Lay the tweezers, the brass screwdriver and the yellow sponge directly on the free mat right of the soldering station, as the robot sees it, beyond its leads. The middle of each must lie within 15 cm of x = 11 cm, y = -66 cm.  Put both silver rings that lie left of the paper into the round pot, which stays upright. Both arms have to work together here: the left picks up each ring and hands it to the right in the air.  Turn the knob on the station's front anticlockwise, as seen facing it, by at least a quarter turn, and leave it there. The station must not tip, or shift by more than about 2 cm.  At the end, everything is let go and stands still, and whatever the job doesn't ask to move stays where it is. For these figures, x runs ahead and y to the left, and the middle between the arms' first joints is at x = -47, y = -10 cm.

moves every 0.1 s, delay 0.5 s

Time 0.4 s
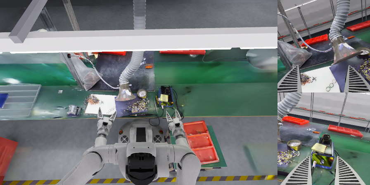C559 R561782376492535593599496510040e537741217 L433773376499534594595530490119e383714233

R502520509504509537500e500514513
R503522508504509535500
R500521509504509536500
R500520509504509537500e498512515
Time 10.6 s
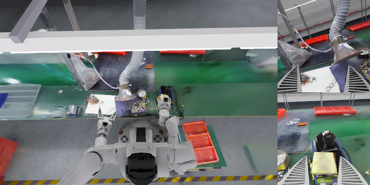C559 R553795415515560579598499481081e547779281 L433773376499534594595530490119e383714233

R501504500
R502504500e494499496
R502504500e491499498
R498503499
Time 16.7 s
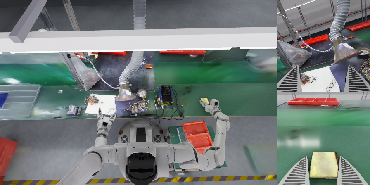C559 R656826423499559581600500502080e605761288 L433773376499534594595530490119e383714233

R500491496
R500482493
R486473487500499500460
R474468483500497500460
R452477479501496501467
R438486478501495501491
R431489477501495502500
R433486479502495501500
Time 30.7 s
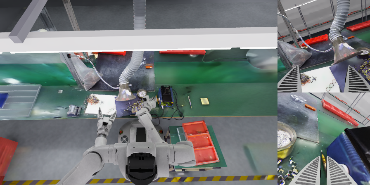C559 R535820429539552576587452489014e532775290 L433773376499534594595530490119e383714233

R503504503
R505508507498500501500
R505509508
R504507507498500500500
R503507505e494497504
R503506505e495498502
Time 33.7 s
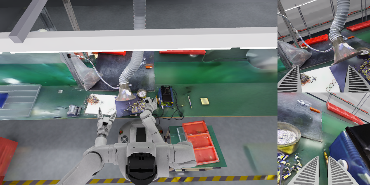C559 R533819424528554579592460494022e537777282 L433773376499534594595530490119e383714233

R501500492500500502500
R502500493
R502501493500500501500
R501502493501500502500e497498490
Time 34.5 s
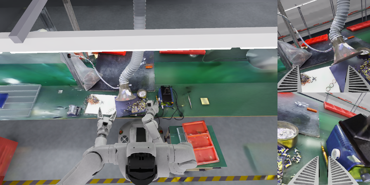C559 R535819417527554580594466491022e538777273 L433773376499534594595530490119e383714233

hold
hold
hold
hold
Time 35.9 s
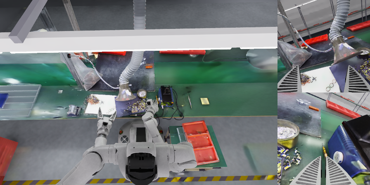C559 R535820422527556578593463495010e536776279 L433773376499534594595530490119e383714233

R504506509
R505505508
R504505507
R503505506
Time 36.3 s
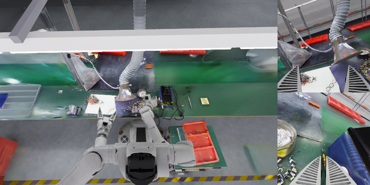C559 R535821431535560572589454495010e531774293 L433773376499534594595530490119e383714233

R503505505
R502504504
R500504502
R499504502
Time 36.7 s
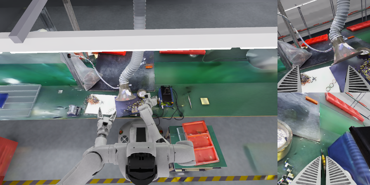C559 R537823433537560571588453493010e528772297 L433773376499534594595530490119e383714233

R500504501
R497503500
R493502500500499500500
R491502499e505502500
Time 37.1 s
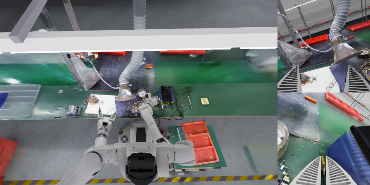C559 R538825435538560571588453493010e529772298 L433773376499534594595530490119e383714233

R490502499500498500500e505502500
R491502499
R490502499500497500500
R489501498
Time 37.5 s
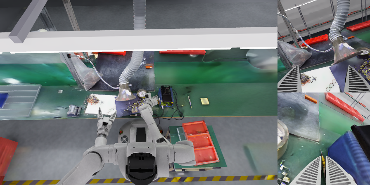C559 R538825435538560571588453493010e529772298 L433773376499534594595530490119e383714233

R489500498
R490494496499496501500
R492489495499494501500
R500490484502496503512
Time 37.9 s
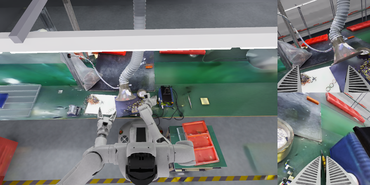C559 R535825435537559572588452494011e530773298 L433773376499534594595530490119e383714233

R504493474504498506512
R502500480502499504506
R502502482502500504500
R501500481504501505500
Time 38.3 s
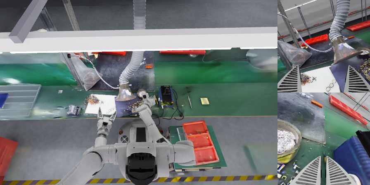C559 R532823434533559574588453498011e531773296 L433773376499534594595530490119e383714233

R502502480503501505500
R502503483502501504500
R501502490
R501502491501501502500
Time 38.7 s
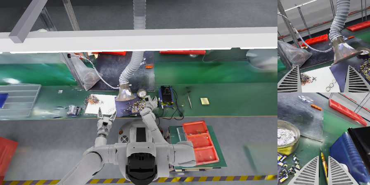C559 R534819427528557577591458498021e536776286 L433773376499534594595530490119e383714233

R502500492502501502500
R502501492502500502500
R502501493501500502500
R501501493501501502500
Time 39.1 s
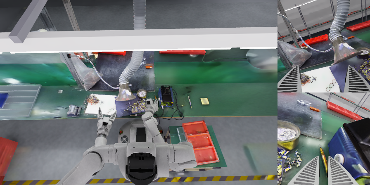C559 R534819420526556579593464495021e539777277 L433773376499534594595530490119e383714233

R500501494
R500501493501500502500
R501501495
R500502497
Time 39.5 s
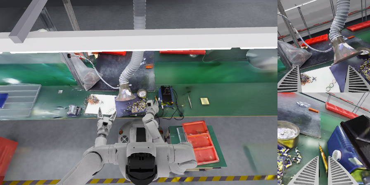C559 R535819418526554580594466493021e540777274 L433773376499534594595530490119e383714233

R499501499
hold
R498502500
R498502499
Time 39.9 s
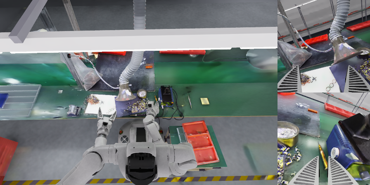C559 R536819416525553581594468492021e541777270 L433773376499534594595530490119e383714233

hold
hold
hold
hold
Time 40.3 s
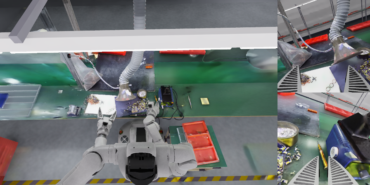C559 R536818415525553581594468492021e541777270 L433773376499534594595530490119e383714233

R502504504499502500500
R505508507499503500500
R506508509499504500500
R506509510499504499500
R503507509
R503504507
R503502505
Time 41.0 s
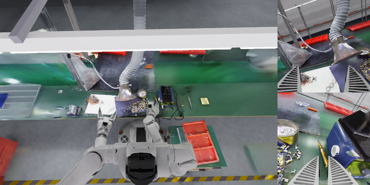C559 R536821416526555580594468491021e540777271 L433773376499534594595530490119e383714233

R502502505
R501502504
R501501503
R502501502
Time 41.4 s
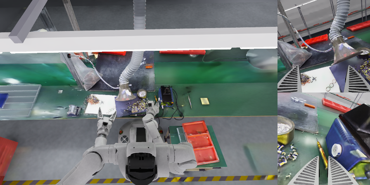C559 R538824419529555578594467488021e538777274 L433773376499534594595530490119e383714233

R503501502
R503501502500500500492
R503502502500500500492
R502501502
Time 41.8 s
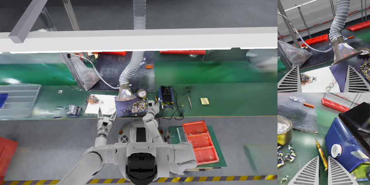C559 R539825420530555578594467488021e538777275 L433773376499534594595530490119e383714233

hold
R500501501500500500493
R500501500500500500493
R500501500500500500495
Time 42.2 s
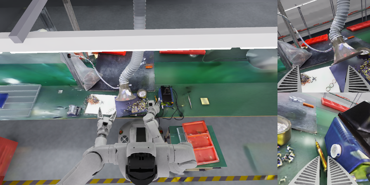C559 R540825420530555578594467488013e538777275 L433773376499534594595530490119e383714233

hold
hold
hold
hold
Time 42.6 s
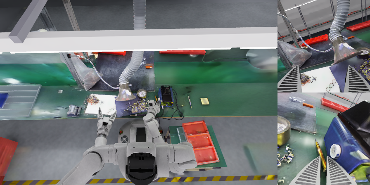C559 R540825421530555578594467488012e538777275 L433773376499534594595530490119e383714233

R496495500500497500490
R491490500500495500490
R490481496500494500490
R489474493500493500490
R494477492500494500490
R496482492500496500490
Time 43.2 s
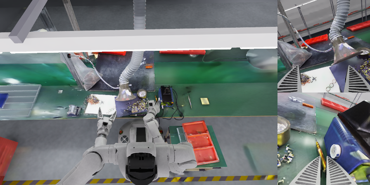C559 R540825421529555579594467488012e539777275 L433773376499534594595530490119e383714233

R498491495e499499496
R498497497
R500499498
R501498499
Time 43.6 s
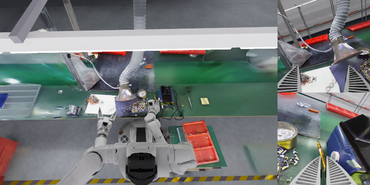C559 R536817419521555581595468497011e542778274 L433773376499534594595530490119e383714233

R501498499
R501498499
hold
hold
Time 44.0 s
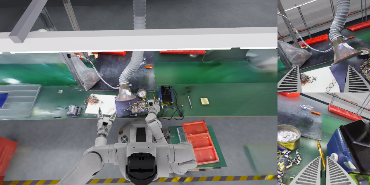C559 R535815418520555581595468499011e543778273 L433773376499534594595530490119e383714233

hold
R500493493499498502490
R500487486498497504490
R501480477498495506490
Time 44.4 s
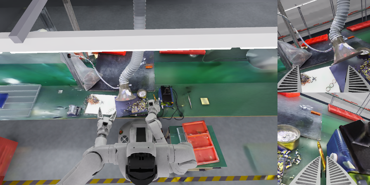C559 R535815418520555581595468499011e543778273 L433773376499534594595530490119e383714233

R499476470497493508490
R500480474497494506490
R500486482498496504490
R500489486498496504490
R500490486498497503490
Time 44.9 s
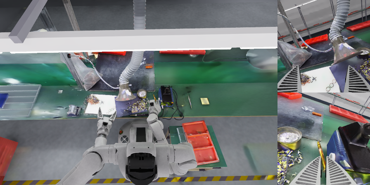C559 R535809413514557581596473503011e545778271 L433773376499534594595530490119e383714233

R503489487497497502490
R504489488497497502490e548503528
R511484488497497502490e547501525
R515479485498496503490e543498517
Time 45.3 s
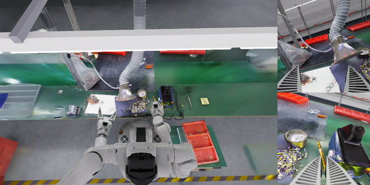C559 R534802405503560580598481511011e551778268 L433773376499534594595530490119e383714233

R530479484498496503490e550492505
R542483485499497502490e554486493
R555493491
R559500495
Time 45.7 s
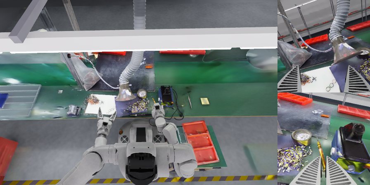C559 R534800399498562578598486515011e564778270 L433773376499534594595530490119e383714233

R565503497499501499490
R565506496e547458466
R564510500499502499491e537461470
R563513503499503498491
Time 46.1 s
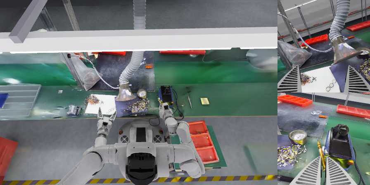C559 R551792395492563578598490518011e583773269 L433773376499534594595530490119e383714233

R562516509500505497491
R561518514501506495491
R559522520502507494491
R556525524502509493491
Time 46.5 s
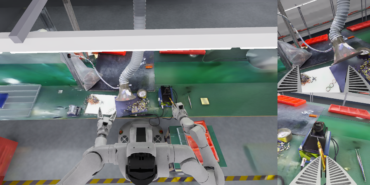C559 R575792396494562578598489517011e599762259 L433773376499534594595530490119e383714233

R556524528503509492491
R559520532505510492491
R555519530504509492491e494514524
R550517528504508493491
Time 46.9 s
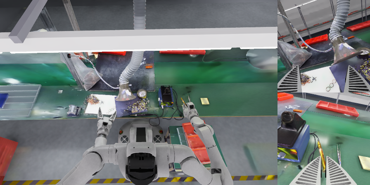C559 R603801401505562578598482508011e605756255 L433773376499534594595530490119e383714233

R533516523504506496491
R519518518503503498491
R511517514
R508515512
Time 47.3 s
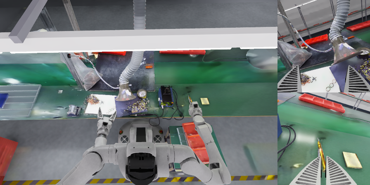C559 R625813411522559578595471495011e604758261 L433773376499534594595530490119e383714233

R504508508
R502502505
R501500502501501501514
R501500501500500501514
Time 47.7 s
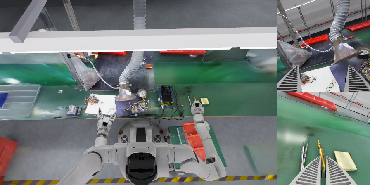C559 R634821417528556578594467490011e602762267 L433773376499534594595530490119e383714233

R501500501500500500512
hold
hold
hold
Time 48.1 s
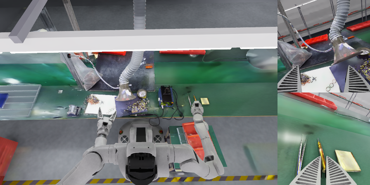C559 R635825419528555579594467489011e601764269 L433773376499534594595530490119e383714233

hold
hold
hold
hold
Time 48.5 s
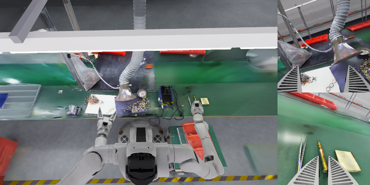C559 R635825419528555579594467489022e601763269 L433773376499534594595530490119e383714233

hold
R500490497 L494505506498500499460
R500481493 L489510513496499498460
R488470487500497502510 L477520525492498496460
R474466481500494504510 L468526536489498495460e497531519
R453471479501489507505 L462527543489497495469e492533533
R439479478501486510500 L460527547489497494494
R435480478502485510500 L460527549488498494500
R436477479502486510500e495491471 L458527550488497495500
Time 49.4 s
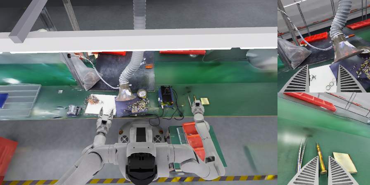C559 R634817417527554579594468490027e602761266 L429778380500541591596525489065e382718237

R436477478502486511500e493493475 L457525549488497495500
R438476479502486511500 L457525547488497495500
R441477480502486510500 L451522539487496497500
R443476482502487509500 L446519533486495498500
